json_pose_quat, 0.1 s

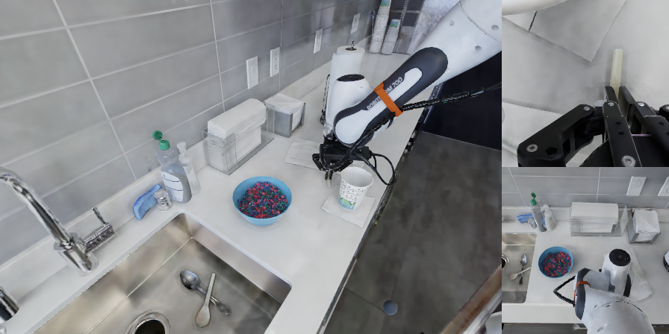R 565 -44 13, 0 0 -100, 65 76 0, 10. Camera 156 507 584, 67 -39 -63, -53 -85 -4
{"arm": {"position": [0.565, -0.044, 0.013], "rotation": [0.001, 0.347, 0.938, -0.001], "gripper": 0.010}}

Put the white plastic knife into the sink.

{"arm": {"position": [0.563, -0.044, 0.016], "gripper": 0.000}}
